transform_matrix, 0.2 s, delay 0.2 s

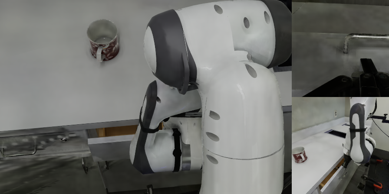R 368 -13 -66, 11 -1 -99, 9 100 0, 1. Camera -46 164 1058, 46 -10 -88, -22 -98 0
matrix: -0.989 0.093 0.112 0.368 0.093 0.996 -0.009 -0.013 -0.112 0.001 -0.994 -0.066; gripper: 0.001

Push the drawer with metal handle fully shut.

matrix: -0.973 0.124 0.194 0.419 0.122 0.992 -0.024 -0.018 -0.195 0.000 -0.981 -0.060; gripper: 0.000
